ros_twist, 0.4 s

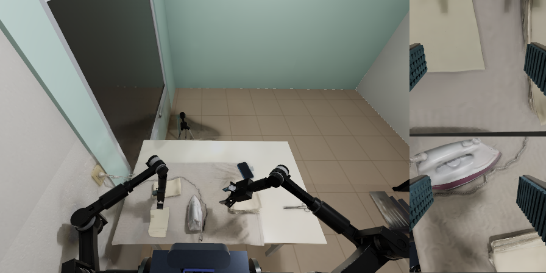R 412 -114 270, 18 55 -81, 95 -30 1, 67. L 447 260 108, -2 18 -98, 100 3 -1, 78. Camera -60 -15 1257, 68 1 -73, 1 -100 0

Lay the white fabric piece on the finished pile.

right_twist: {linear: {x: 0.000, y: 0.000, z: 0.000}, angular: {x: 0.00, y: 0.00, z: 0.00}}
right_gripper: {position: 0.069}
left_twist: {linear: {x: -0.001, y: 0.050, z: -0.050}, angular: {x: 0.12, y: 0.00, z: 0.39}}
left_gripper: {position: 0.084}
